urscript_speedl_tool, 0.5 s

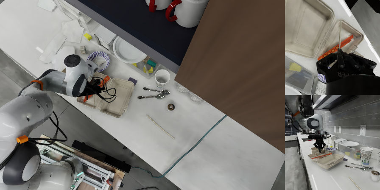R -303 1048 358, -1 100 -2, -99 -1 -17, 5. Camera 1125, 0 96 29, 100 0 0

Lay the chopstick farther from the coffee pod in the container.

speedl(in_tool([0.000, -0.002, 0.050, 0.00, 0.00, 0.01]), a=5)
rq_move(255)
